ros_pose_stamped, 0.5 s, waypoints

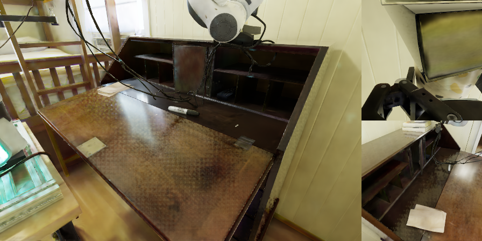R 814 -275 367, 91 36 21, -37 93 0, 76. Camera 60 -665 299, 65 60 -47, 68 -73 0
pose: {position: {x: 0.8140, y: -0.2755, z: 0.3668}, orientation: {x: -0.117, y: 0.618, z: 0.146, w: 0.764}}
gripper: {position: 0.0757}

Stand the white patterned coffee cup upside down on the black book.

pose: {position: {x: 0.8126, y: -0.2744, z: 0.3682}, orientation: {x: -0.115, y: 0.618, z: 0.144, w: 0.764}}
gripper: {position: 0.0833}
